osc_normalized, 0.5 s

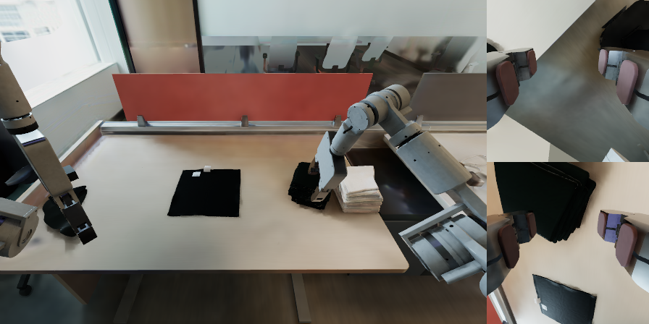R 747 -281 149, 43 -2 -90, -90 6 -43, 101. L 442 441 284, -6 0 -100, -67 -74 4, 102. Base. Camera 56 2 796, 79 0 -61, 0 -100 0

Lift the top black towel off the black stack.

[0.162, -0.089, -0.098, -0.001, -0.015, -0.039, -1.00, 0.000, 0.000, 0.000, 0.000, 0.000, 0.000, -1.00, 0.000, 0.000, 0.000]
